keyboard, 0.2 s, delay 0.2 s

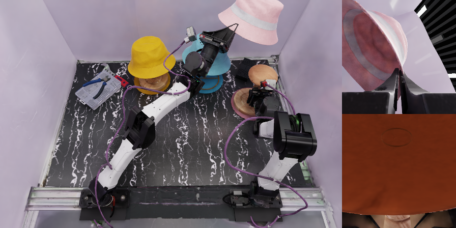R 378 851 615, 9 9 99, 100 0 -9, 31. L 204 512 643, 45 -55 71, -35 -84 -43, 0. Camera 958, -2 86 50, 100 2 0

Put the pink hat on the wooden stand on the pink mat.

R> x31 L> x1
